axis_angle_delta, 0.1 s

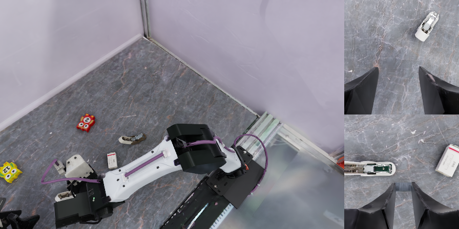R 296 69 80, 78 -8 -62, -10 -100 1, 24. L 341 252 106, 38 -73 -56, -85 -52 9, 58. Camera -1 8 805, 34 -36 -87, -72 -70 1

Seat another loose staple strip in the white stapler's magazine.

right position: 1.8 2.7 0.4; rotation: 0.01 -1.00 -0.01 9.0; gripper: 1.8
left position: 0.0 0.0 0.0; gripper: 5.8
